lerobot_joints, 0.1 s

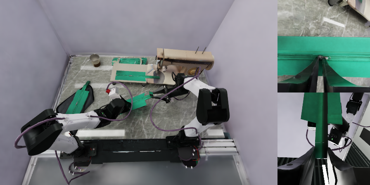R joints -2 91 52 -57 -68 73, 238 -145 182, -1 93 -37, -98 -9 -19, 24. L joints -58 84 34 17 -26 -59, 241 5 97, 78 -40 -48, -4 -80 60, 10. Camera -134 -8 861, 51 -7 -86, -9 -100 2
{"right_j1.pos": -1.8, "right_j2.pos": 91.3, "right_j3.pos": 52.1, "right_j4.pos": -57.0, "right_j5.pos": -67.9, "right_j6.pos": 73.1, "right_grip.pos": 28, "left_j1.pos": -57.8, "left_j2.pos": 84.1, "left_j3.pos": 33.5, "left_j4.pos": 16.6, "left_j5.pos": -26.4, "left_j6.pos": -59.4, "left_grip.pos": 11}

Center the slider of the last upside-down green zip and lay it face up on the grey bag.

{"right_j1.pos": -1.7, "right_j2.pos": 92.2, "right_j3.pos": 52.6, "right_j4.pos": -57.8, "right_j5.pos": -67.3, "right_j6.pos": 72.4, "right_grip.pos": 0, "left_j1.pos": -58.1, "left_j2.pos": 84.1, "left_j3.pos": 33.6, "left_j4.pos": 15.9, "left_j5.pos": -27.4, "left_j6.pos": -59.4, "left_grip.pos": 0}
